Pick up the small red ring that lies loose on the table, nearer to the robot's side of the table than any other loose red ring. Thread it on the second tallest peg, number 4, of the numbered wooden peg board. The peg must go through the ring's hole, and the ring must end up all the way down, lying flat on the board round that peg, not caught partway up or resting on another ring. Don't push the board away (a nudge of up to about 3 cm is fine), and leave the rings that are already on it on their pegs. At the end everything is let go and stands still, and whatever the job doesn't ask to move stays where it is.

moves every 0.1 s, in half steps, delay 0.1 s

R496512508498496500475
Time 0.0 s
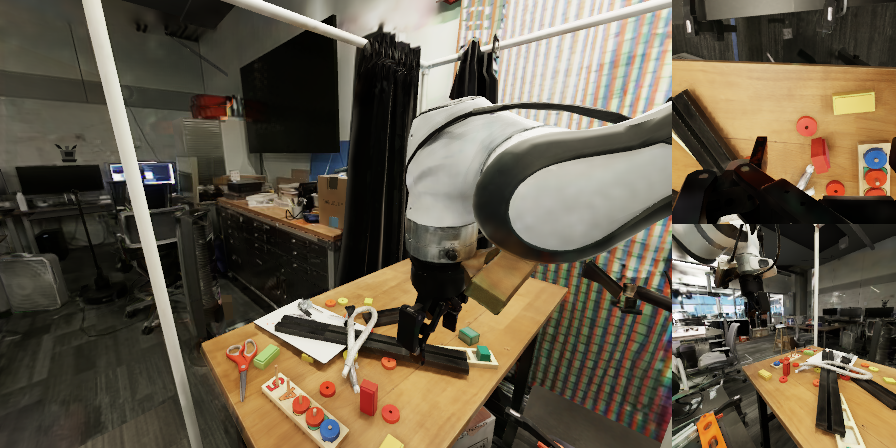C515 R539576339509599510425513436084e634476277

R491524516498492502475
R484548529496484504478
R480568543494480504487
R484564543494480504495
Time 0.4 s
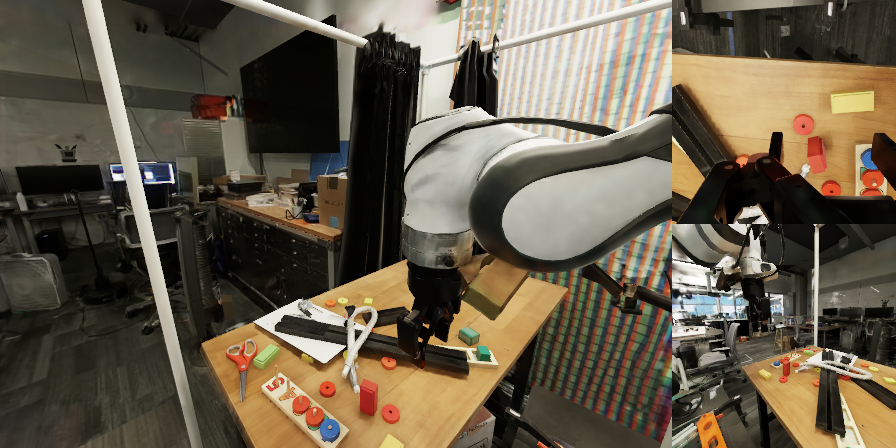C515 R537580341507599509428511432059e631474280

R482572545492480502500
R479576547492478504500
R479578547494478504500
R479584549494478502500
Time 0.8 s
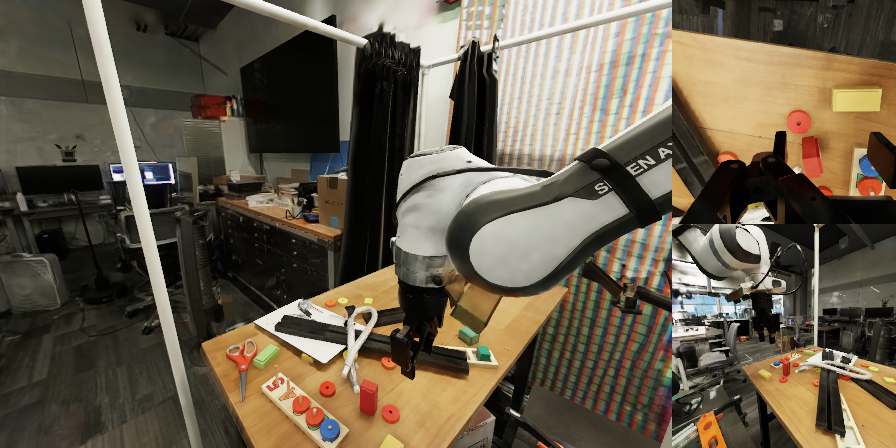C515 R534591347504600506434507425059e623470288

R479586549494478502500
R477584549494478502500
R477586547492478504500
R475586547494480504500
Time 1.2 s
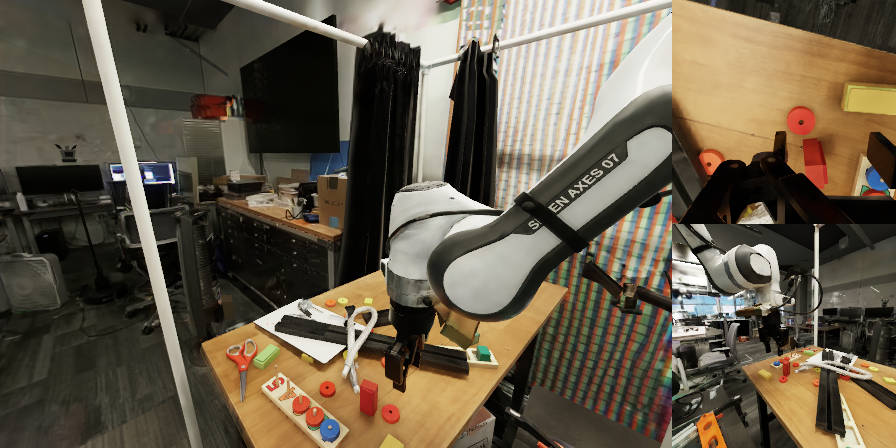C515 R532604352502600503442504419059e611468299

R476580545494482502500
R480558535496486502500
R482550529496490500500
R487542523498492502500
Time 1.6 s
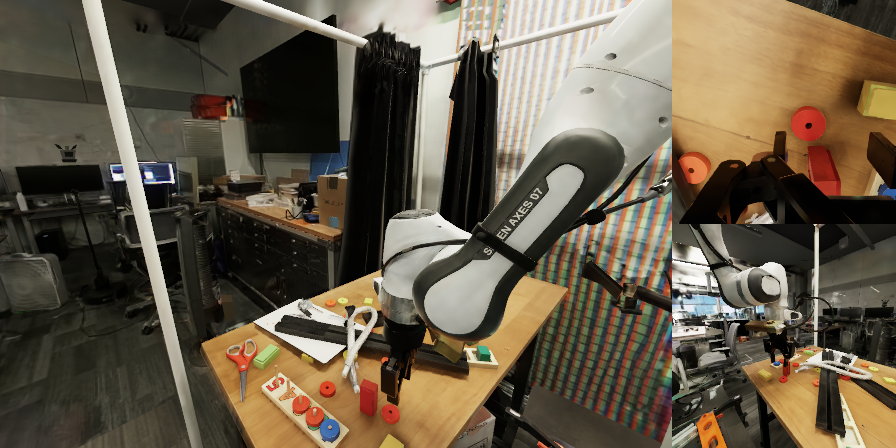C515 R530614356501600500447501415059e602469309

R489538519500494502500
R491534518500494500500
R493530518
R493524518
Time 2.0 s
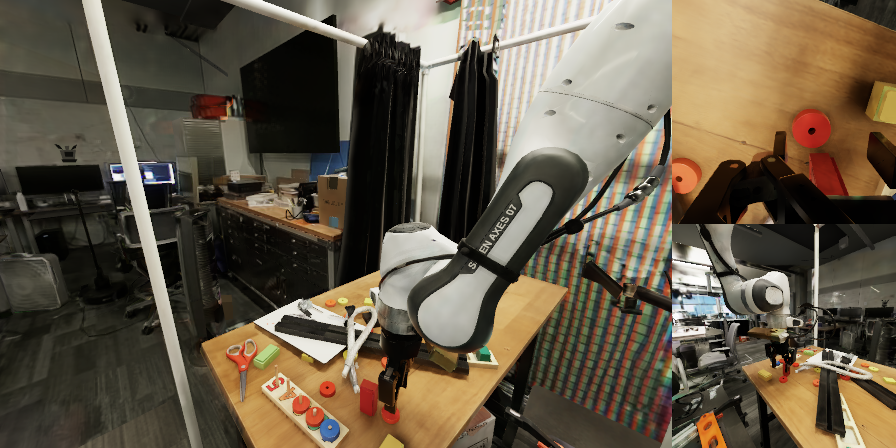C515 R530619356501600499449500414059e597470314

R493520518
R493518518
R495518516
R495518516
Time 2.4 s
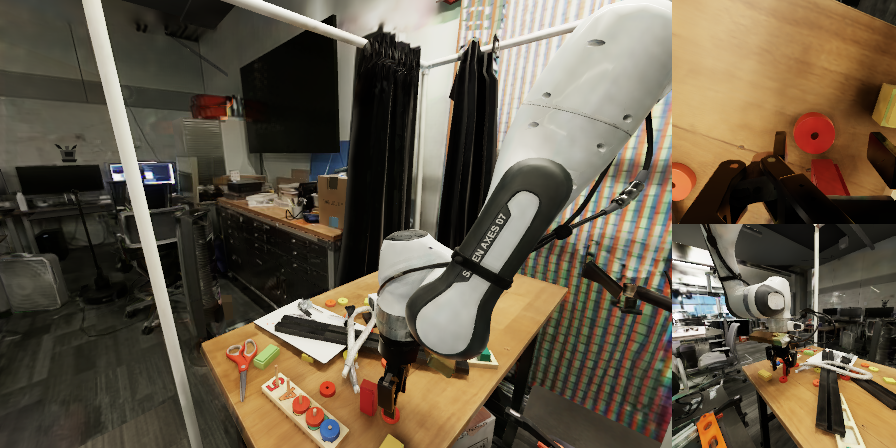C515 R529622357501600499450500413059e594471316

R495512514
R495508514
R493502514
R495500514
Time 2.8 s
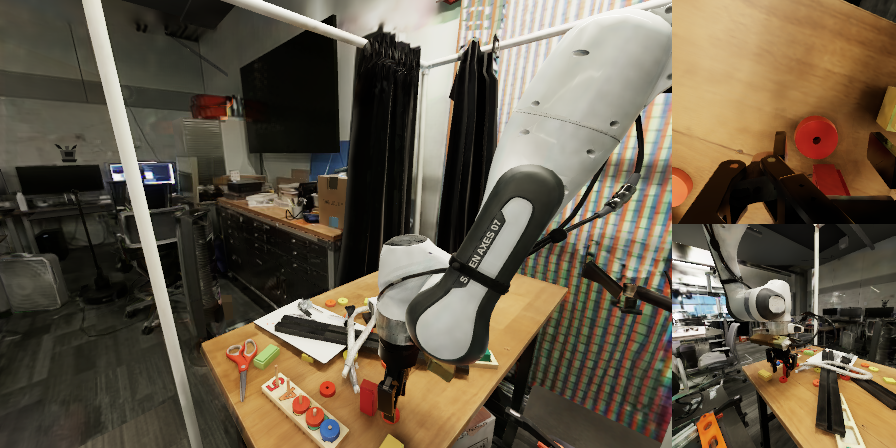C515 R529624357501600499450500413059e593471318

R495498514
R495498514
R495500512
R498500508
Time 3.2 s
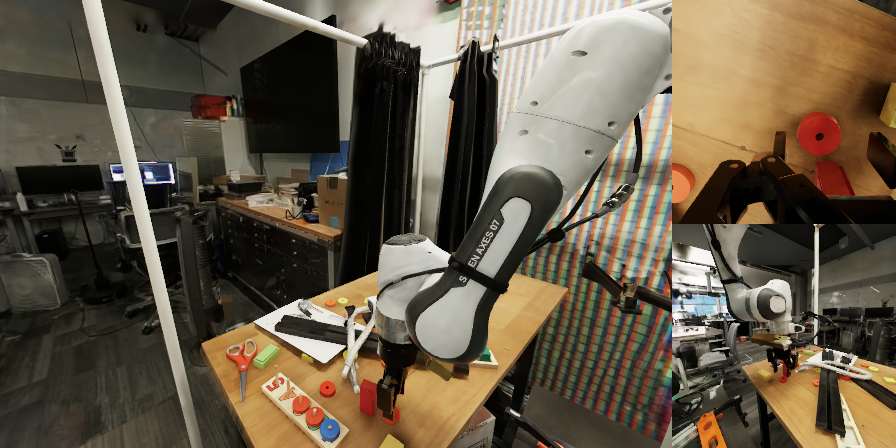C515 R529624358501600500450500413059e593471318

hold
hold
hold
hold
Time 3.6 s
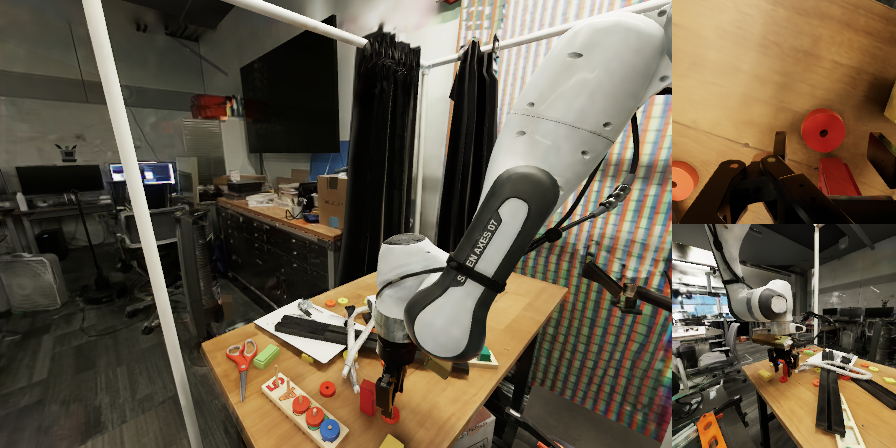C515 R529624359501600500450500413059e592472319

hold
R498510500
R496518500
R494522500
R494524500
R494524500
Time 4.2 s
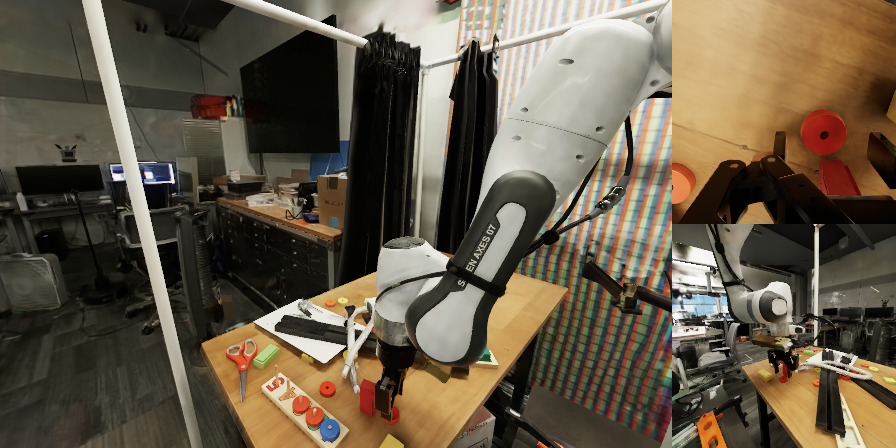C515 R528626359500600500450500413059e591472321

R494522502
R496518500
R496516500
R498514500
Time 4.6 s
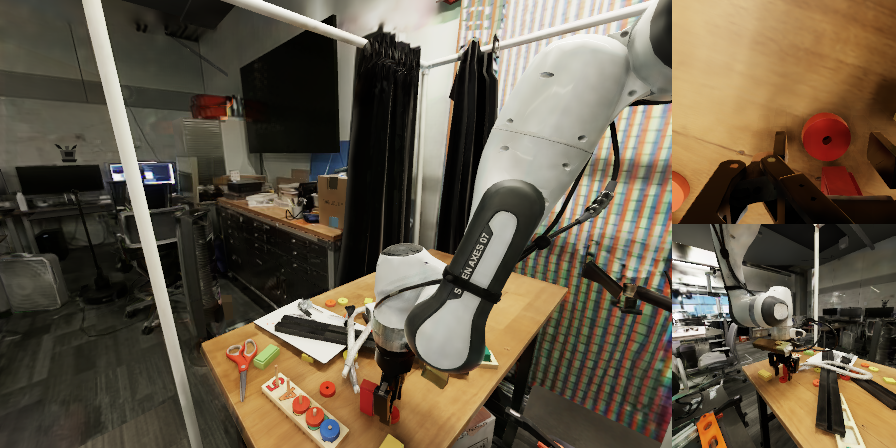C515 R528629359500600500450500413059e588473323

R498510500
R498506498
R496502498
hold
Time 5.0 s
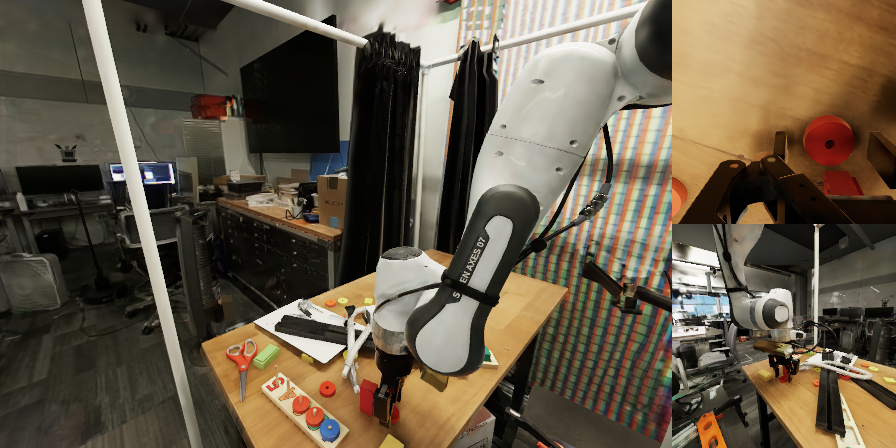C515 R528631359501600500450500413059e587474324

hold
hold
hold
hold
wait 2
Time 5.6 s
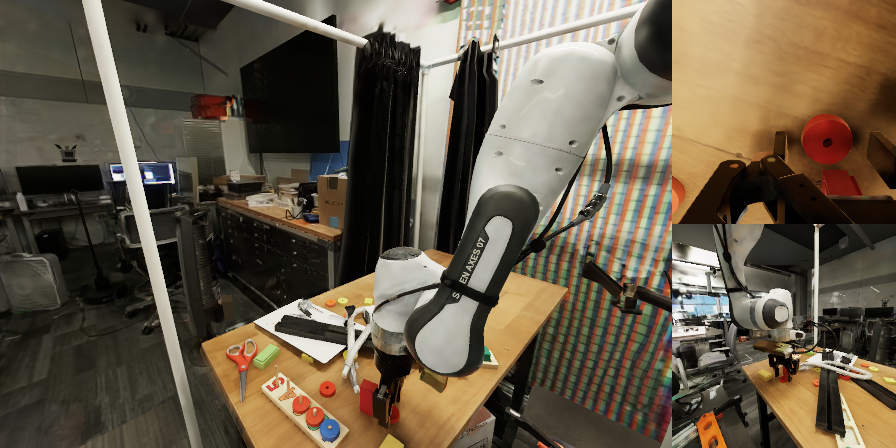C515 R528630359500600500450500413059e587474324

hold
hold
R502500500500500500460
R502500500500500500460
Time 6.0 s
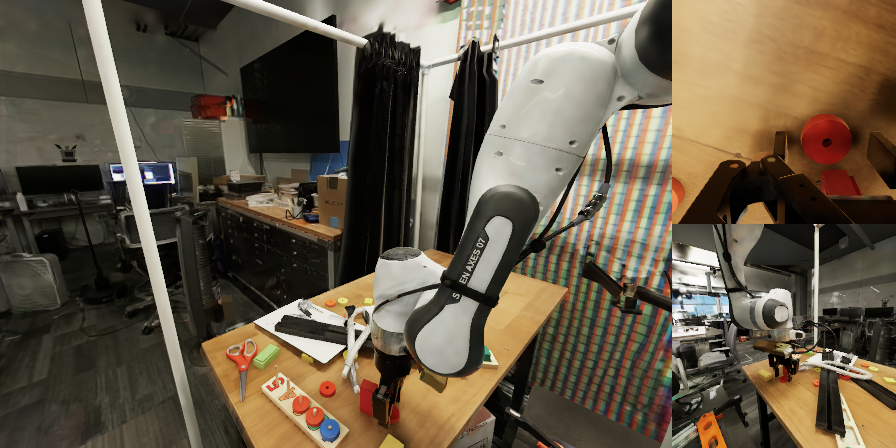C515 R528630359500600500450500413056e587474324

R502500500500500500460
R500500500500500500460
R500500500500500500462
R500500500500500500465
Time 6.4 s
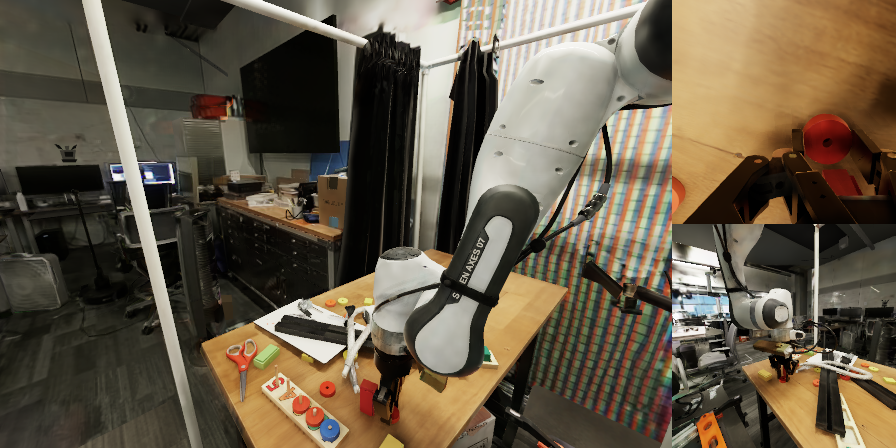C515 R528630359500600500450500413036e587474324

R500500500500500500464
R500500500500500500465
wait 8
R500490500
R500480500
R502452498
R504426498
R506398496
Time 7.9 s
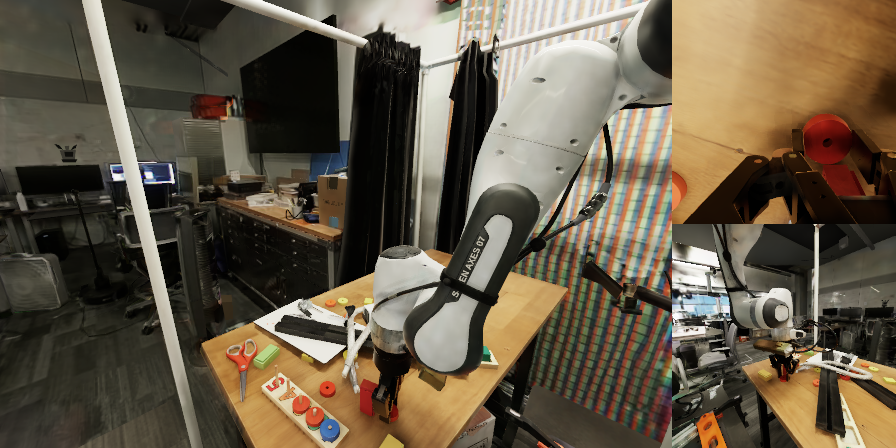C515 R527628360500600500449500414036e589473322

R506378494
R498384494
R488396491500498500490
R462424494498502500490
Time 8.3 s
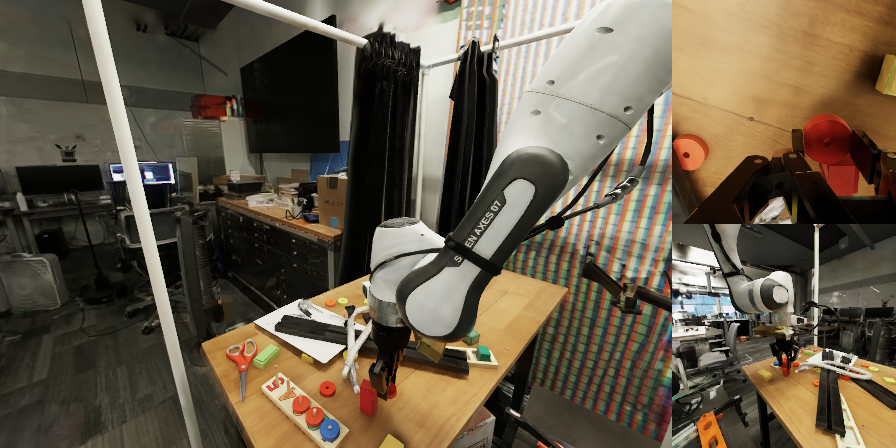C515 R525613361500600502448501414036e596470314

R438450495496504500490
R442470495496506498490
R432488498494508498490
R424500502494510496490
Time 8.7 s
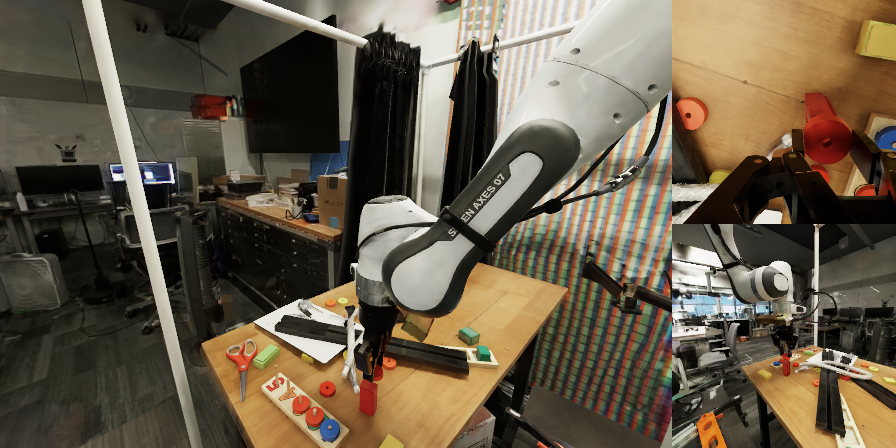C515 R517607362498600503447501415036e597470313

R412506505494510496490
R432508504494506494490
R428510504494508494490
R423510508496508494490
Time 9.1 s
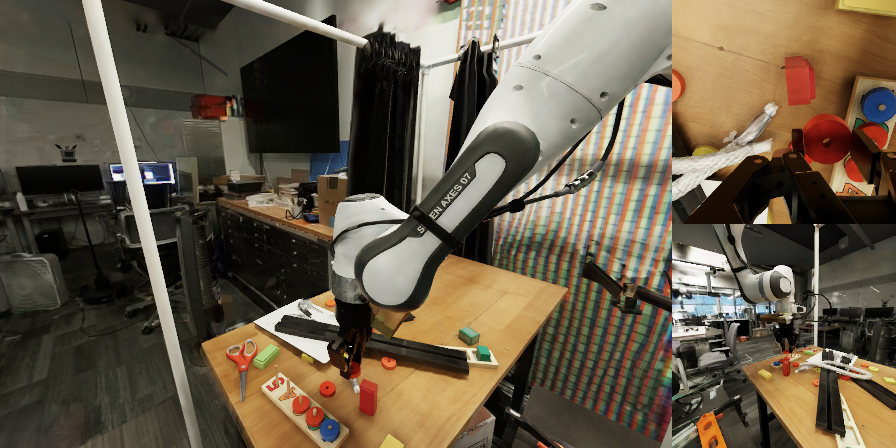C515 R505607363498600502443500418036e591472317

R411510509496510494490
R432508504496506496490
R428512506494508496490
R430514506496508494490
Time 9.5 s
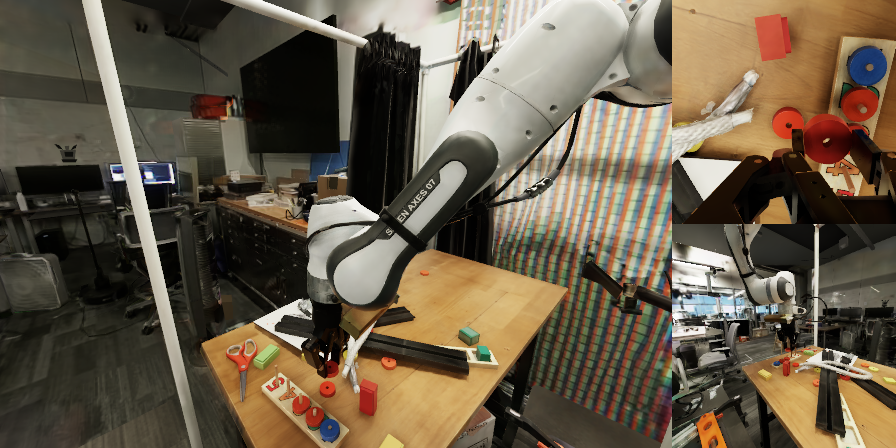C515 R494608365498600502439500420036e584475323

R427512508496508494490
R438512505496506494490
R446512505496506496490
R456512506496504496490
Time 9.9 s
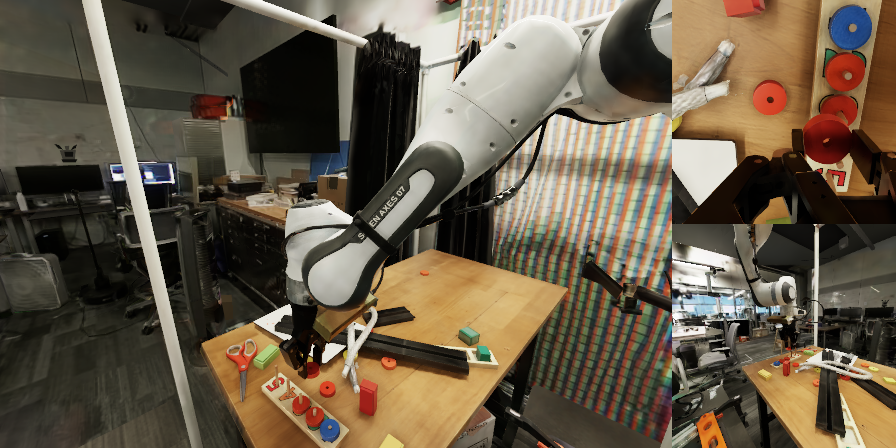C515 R485610366498600501437500423036e578479327

R464510504496504494490
R470508502498504494490
R474504503498504494490
R480504503
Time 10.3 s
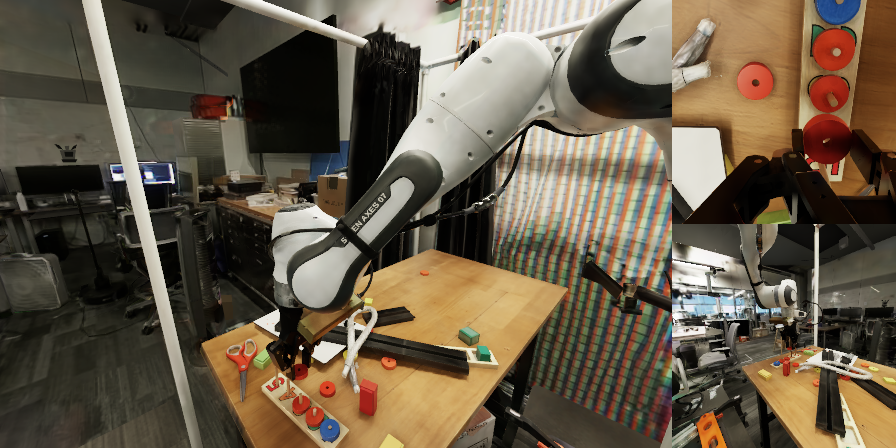C515 R479612367498600501435499424036e574482329

R486502501
R488502501
R488502501
R490502501
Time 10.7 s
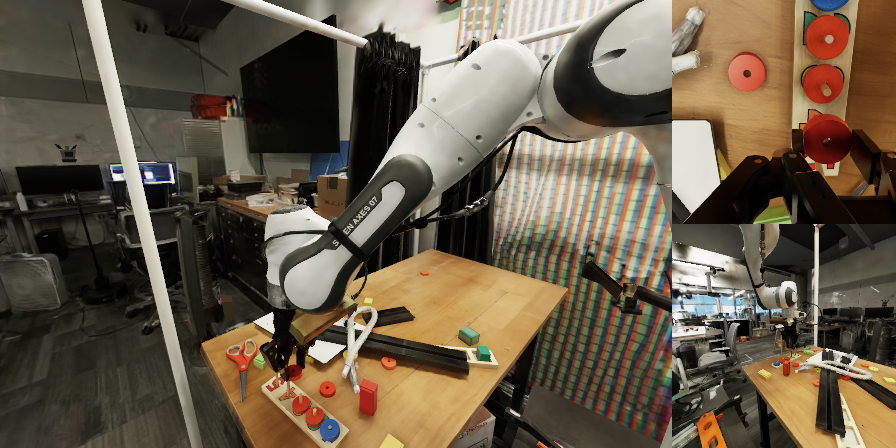C515 R477613367498600501434499424036e572483330

R494502502
hold
hold
R502496498
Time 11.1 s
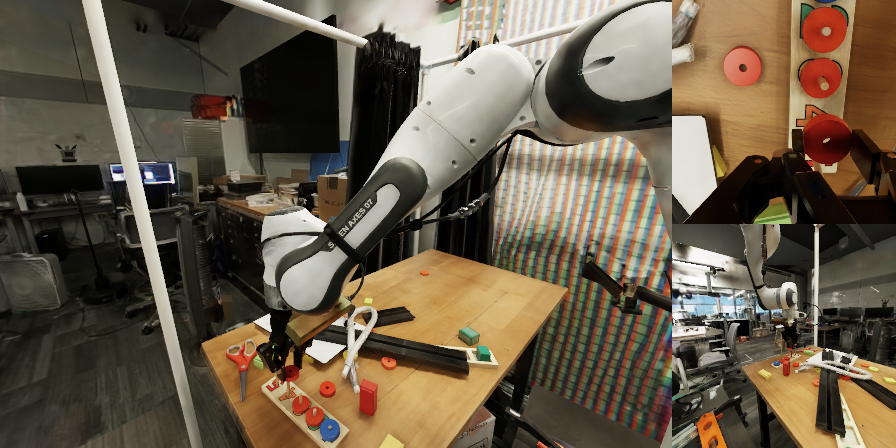C515 R476613367498600501434499424036e571484331

R502496498
R502496498
hold
hold
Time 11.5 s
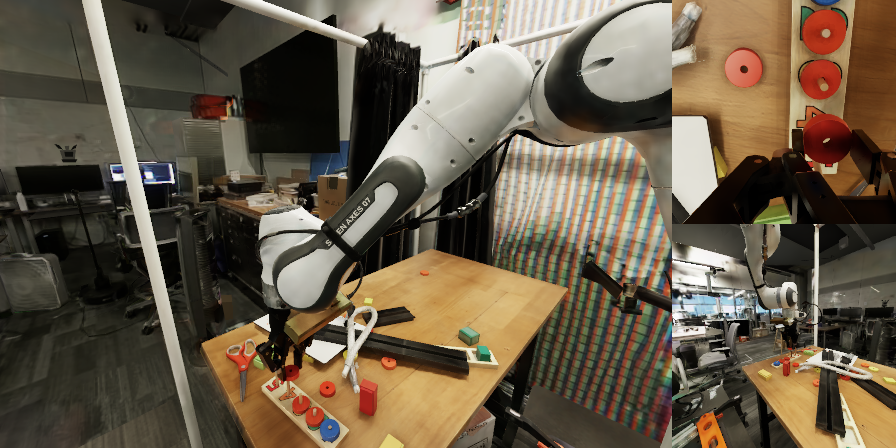C515 R476613367500600500434500424036e570484331

hold
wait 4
R496502502
R492504506
R490512507
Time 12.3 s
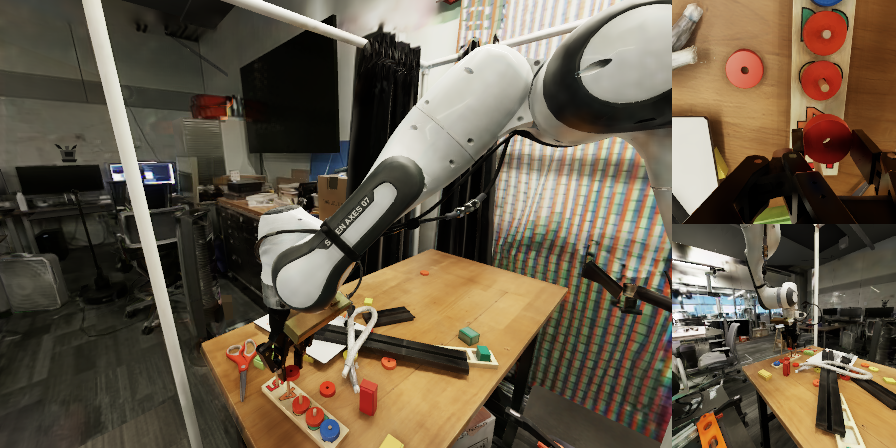C515 R476613367500600500434501424036e570485331

R490516507
R492514506
R492516504
R494514504
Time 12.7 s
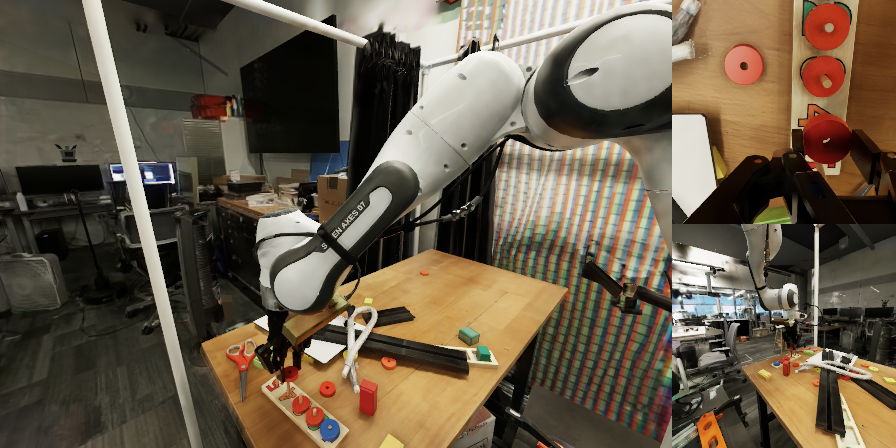C515 R475615368501600500434501424036e569486332

R494514502
R494512502
R494512502
R494514502
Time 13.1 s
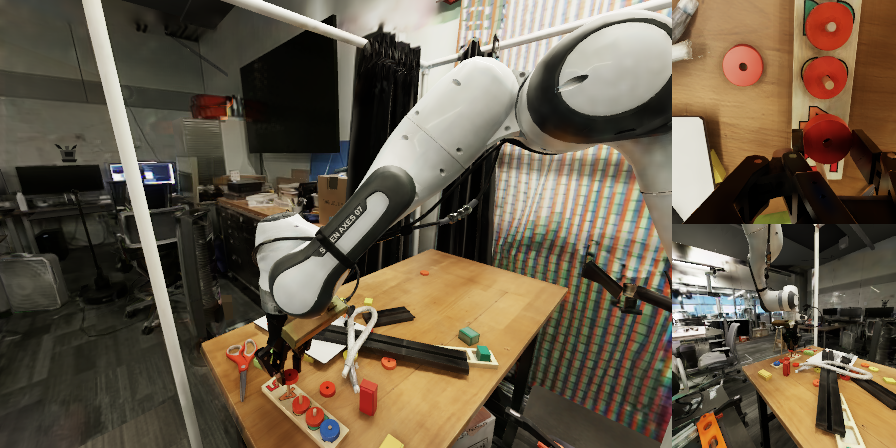C515 R475617368502600500434501424036e568487333

R494510502
R492508502
R492508502
R494508502
R494508502
R494508502
R494508502
R494508502
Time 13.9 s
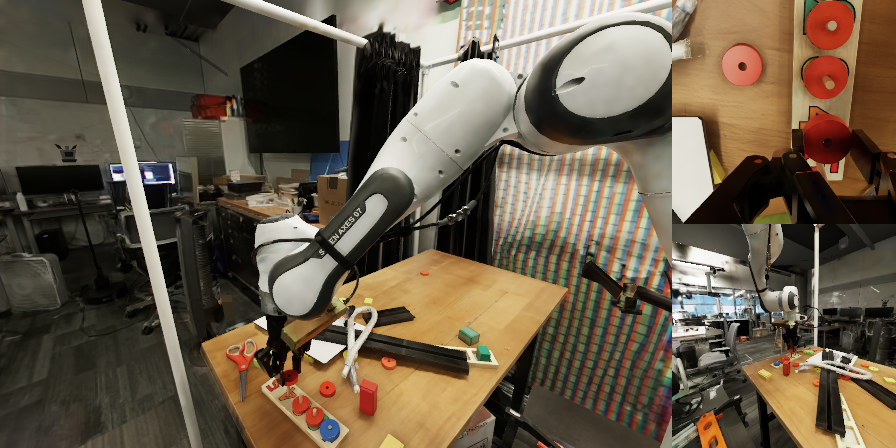C515 R475617368501600500434501424036e567487333

R496508500
R498508500
R500508500
hold
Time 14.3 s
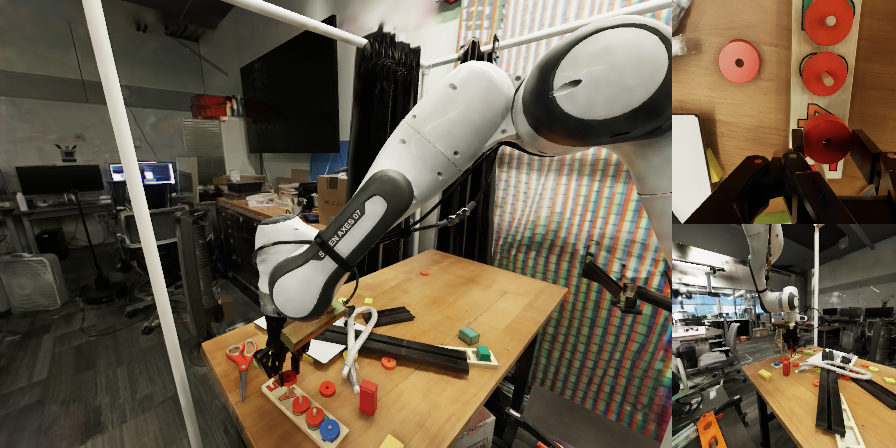C515 R474619368501600500434500424036e567488333

R500494500
R500488500
R500486500
R502488500
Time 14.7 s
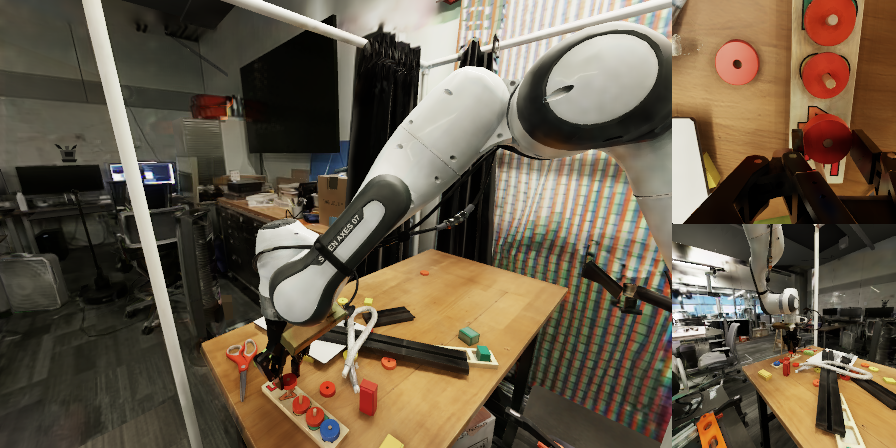C515 R474619369500600500434500425036e566488333

R504488498
R504490498
R506492498
R506496496
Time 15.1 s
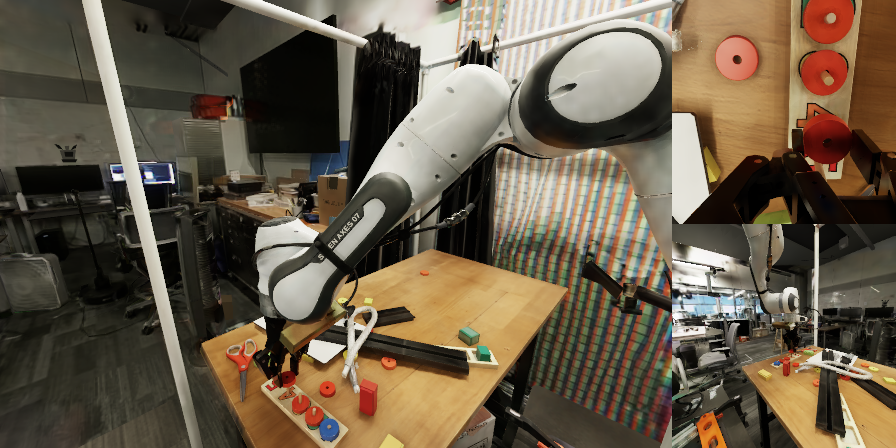C515 R473618369500600501434500424036e567488333

R508500496
R508502496
R508502496
R506512496
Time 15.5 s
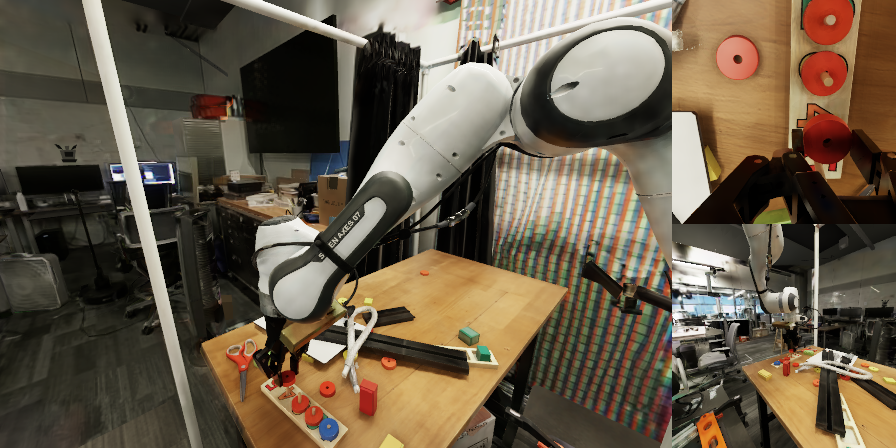C515 R474618369500600501434500424036e567488333

R504522496
R504530496
R500536498
R496538502
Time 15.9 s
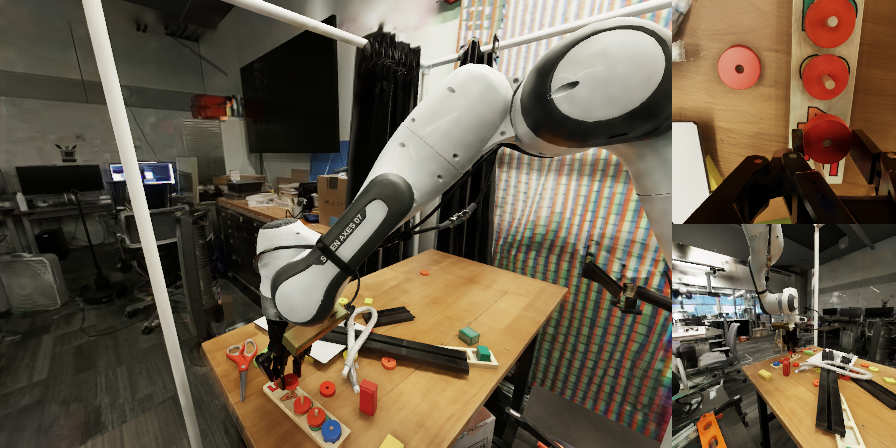C515 R476620368502600500434501424036e567488333

R490534503
R486534507
R484534507
R484534507
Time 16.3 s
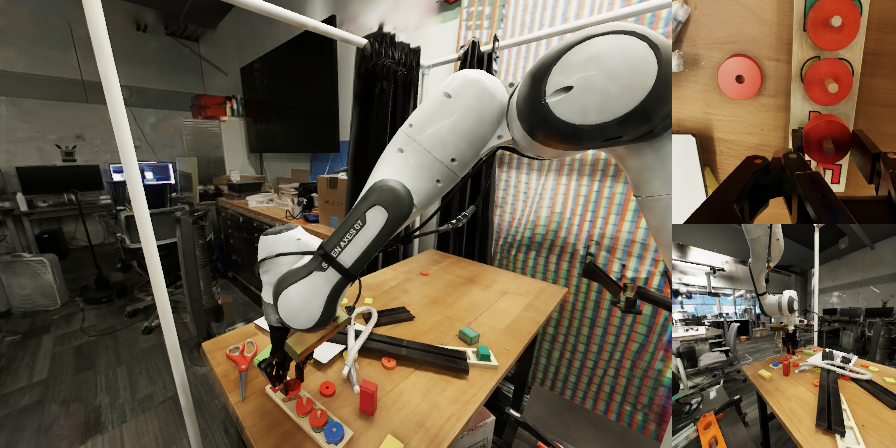C515 R476622367502600500434501424036e566489334

R482534507
R479532509
R479528509
R479522509
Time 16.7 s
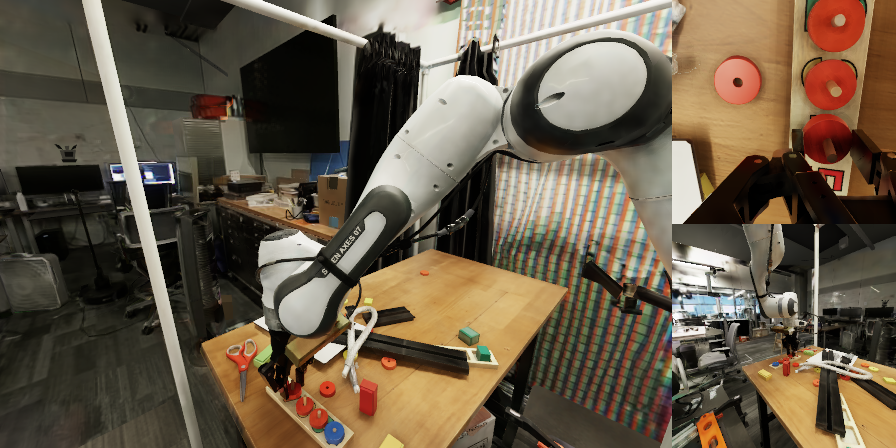C515 R477625367502600500434501424036e565490334

R479518509
R479516509
R479516509
R479516509
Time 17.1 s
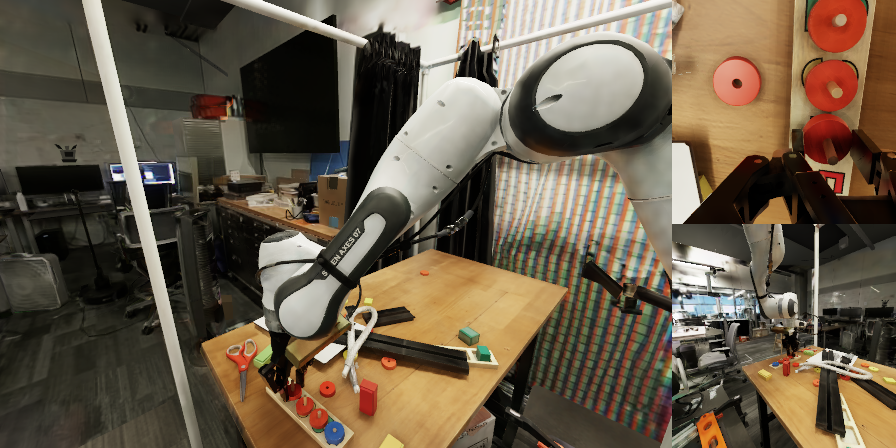C515 R476625367502600500434501424036e565490334

R481516509
R486512507
R490506505
R494502504
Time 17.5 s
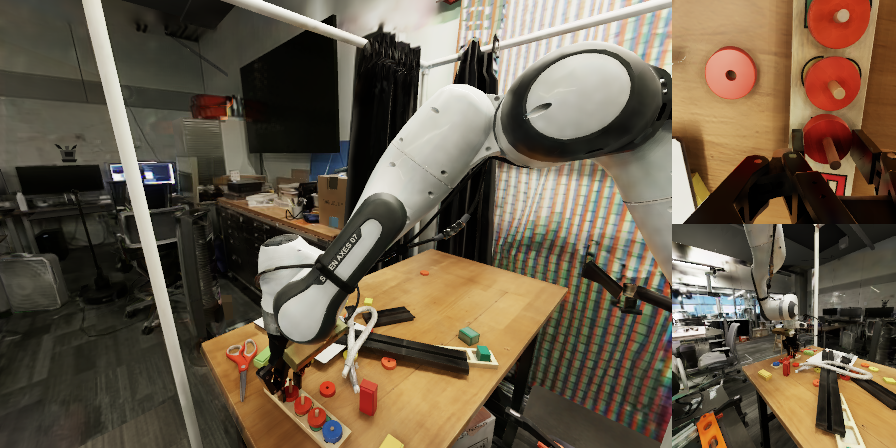C515 R474627368500600500434500425036e564491335

hold
hold
hold
hold
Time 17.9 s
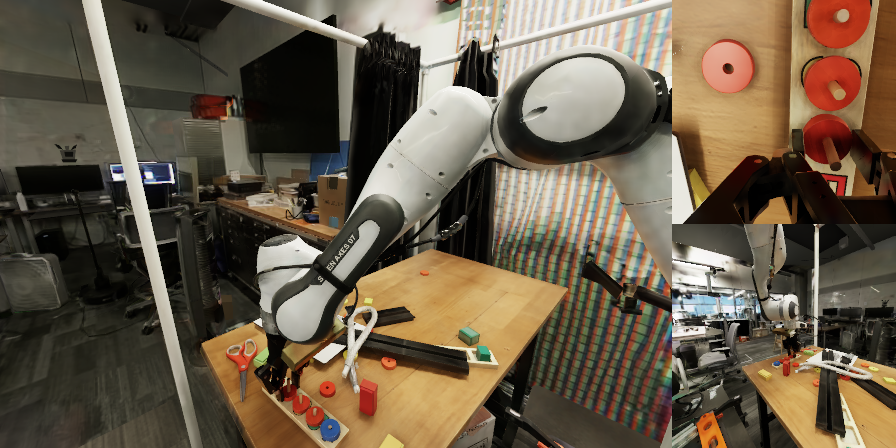C515 R474627369500600500434500425036e563492335

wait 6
R502500498500502500523
R502498498500502500523
R502498498500502500523
R502498498500500500516
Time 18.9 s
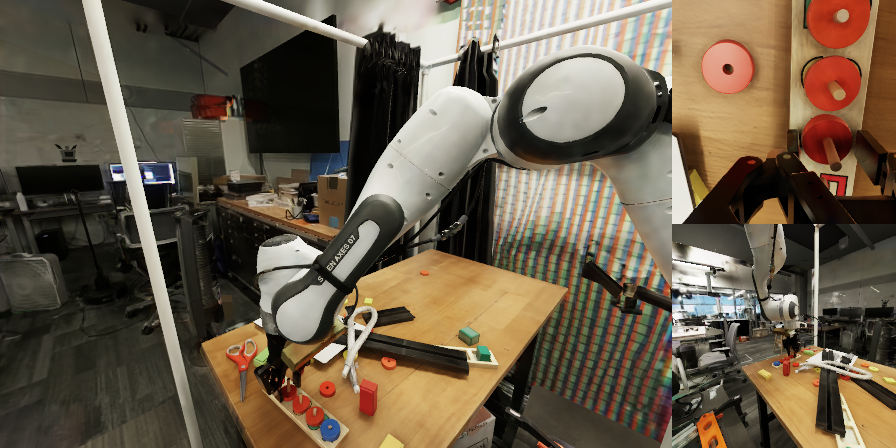C515 R474627369500600500434500425050e563492335

R504484498500500500508
R504470496
R506444496
R506416496
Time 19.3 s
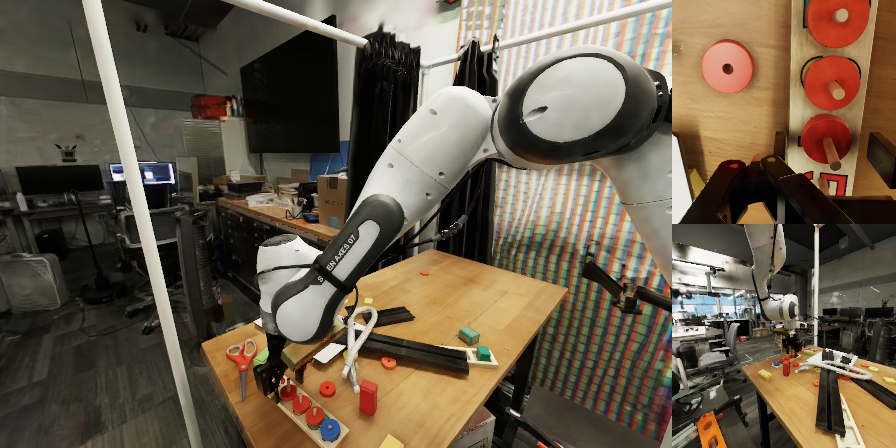C515 R473626369500600501434500425059e564491335

R512392493498500498517
R519378487496500498517
R525382479496500498522
R533394474494498498514
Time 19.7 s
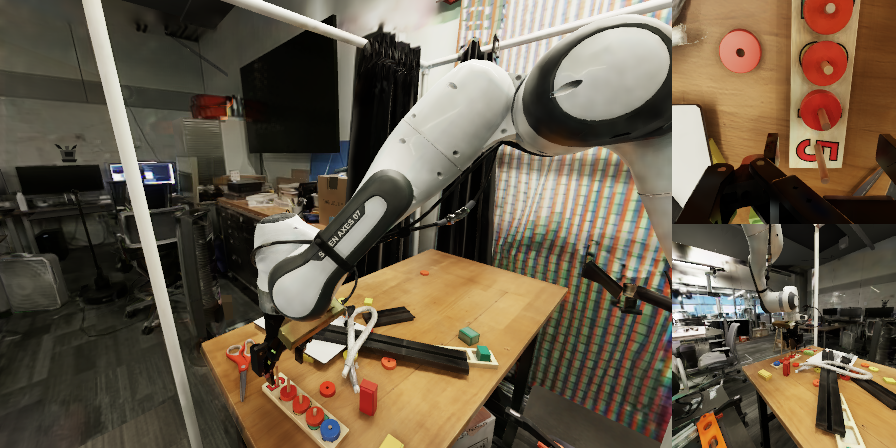C515 R473612370499600503433502426077e568486331

R537420474494498498506
R539442474494496498500
R535464478494496498500
R529478482492496498500
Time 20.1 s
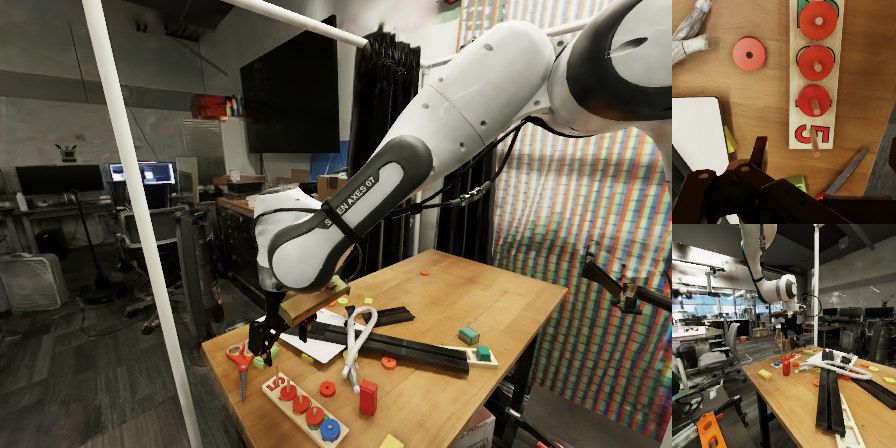C515 R475603368499600504433502426083e573481328

R523486483492496498500
R519488485492496498500
R517488485494496498500
R517486485494496498500
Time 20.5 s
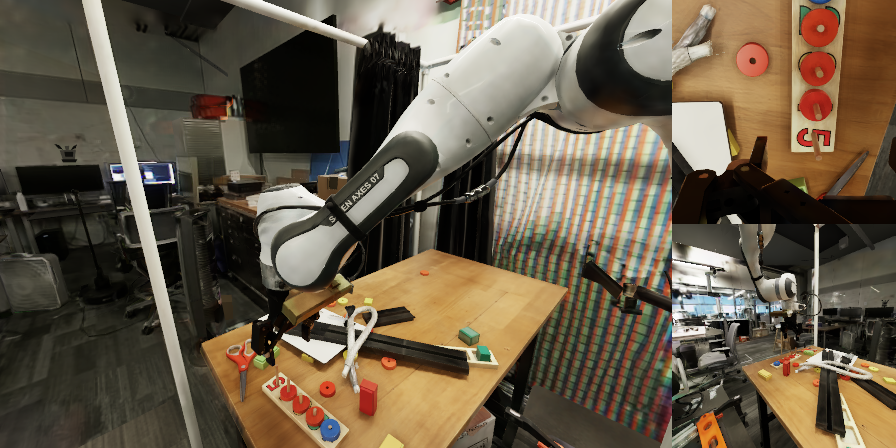C515 R476603368500600503433502426083e575480327

R515486489494496500500
R510488495
R506494498
hold
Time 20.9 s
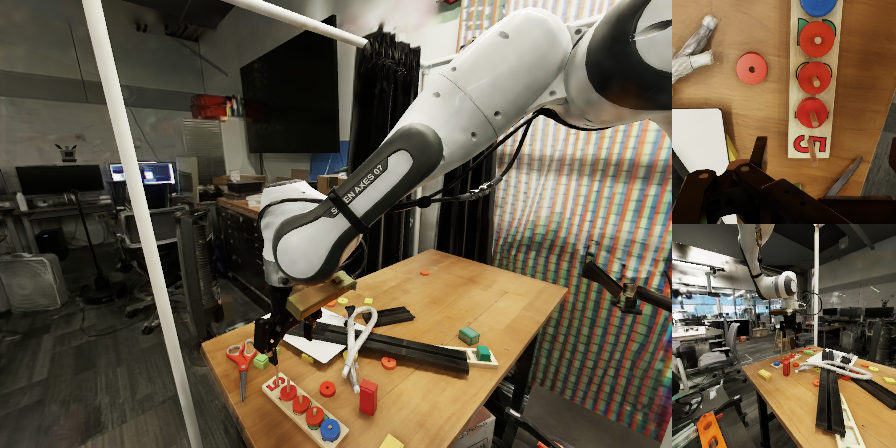C515 R478601366500600500434500425083e576480327

hold
R498504498
hold
R496502502
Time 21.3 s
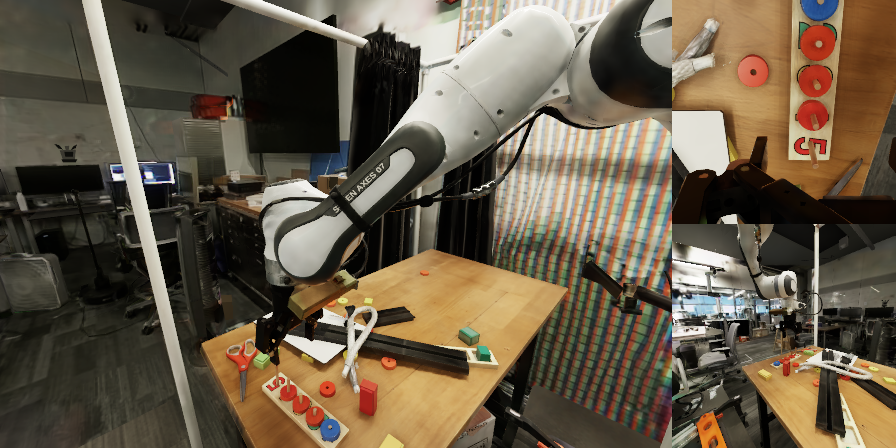C515 R478601366500600500434500425083e577479327

R496502502
R496502502
R496502502
R496502502
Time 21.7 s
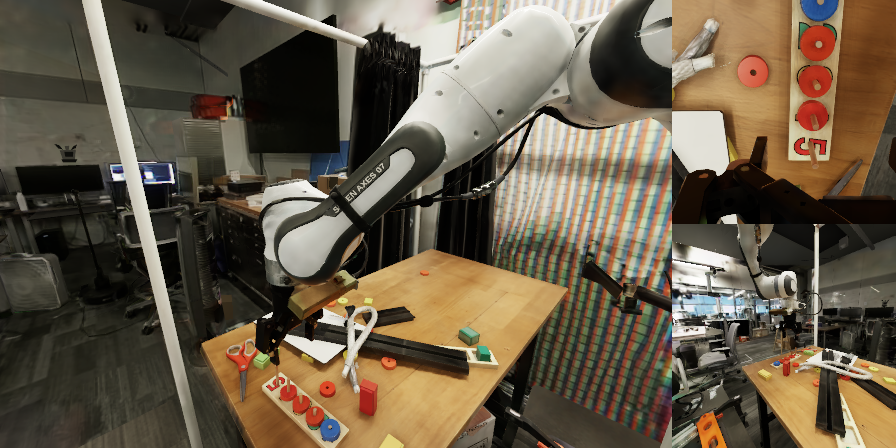C515 R478601366500600500434500425083e577479327

R496502502
R496502502
R496502502
R496502502
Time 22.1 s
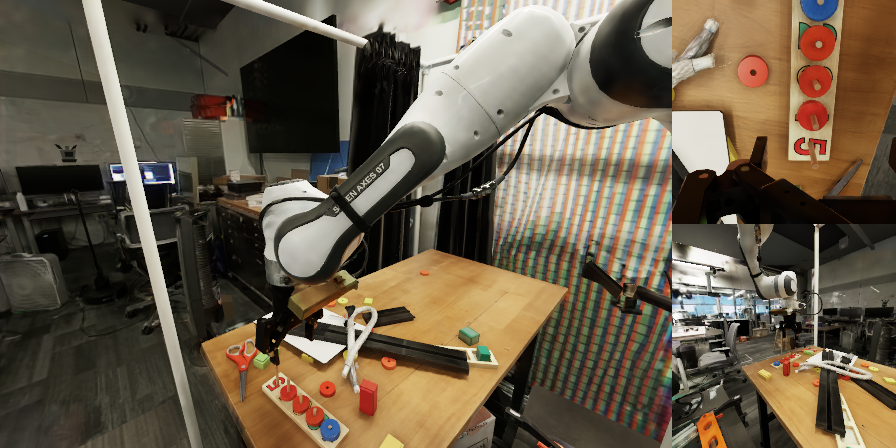C515 R478601366500600500434500425083e577479327

R496502502
R496502502
R496500502
R496502502
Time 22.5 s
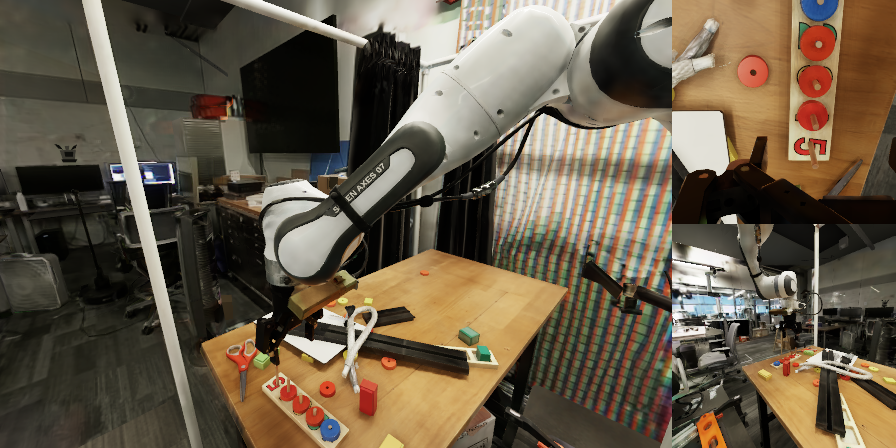C515 R478601366500600500434500425083e577479327

R496502502
R496500502
R496500502
done
